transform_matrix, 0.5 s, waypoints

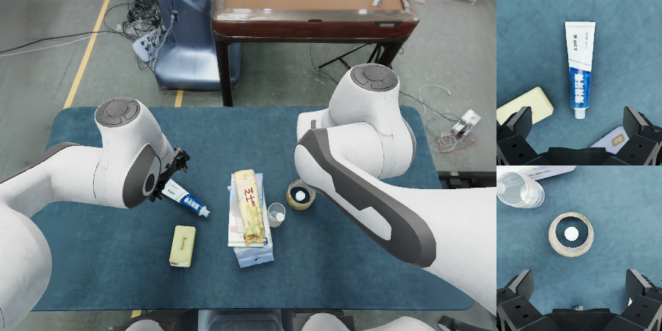R 435 -240 238, -1 1 -100, 99 -14 -1, 85. L 413 153 198, -1 0 -100, 81 -59 -1, 85. Camera 164 -47 875, 40 -1 -92, -3 -100 0
right matrix: 0.139 0.990 -0.008 0.435 0.990 -0.139 0.007 -0.240 0.006 -0.009 -1.000 0.238; gripper: 0.085
left matrix: 0.586 0.810 -0.010 0.413 0.810 -0.586 -0.001 0.153 -0.007 -0.007 -1.000 0.198; gripper: 0.085

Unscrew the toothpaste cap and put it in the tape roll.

done
